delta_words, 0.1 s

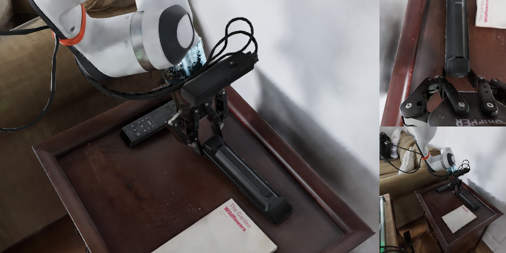R 38 766 572, 29 90 -33, -75 0 -66, 50. Camera 784, 0 78 63, 100 0 0

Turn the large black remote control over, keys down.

R up 1 tipaway 0 close 40
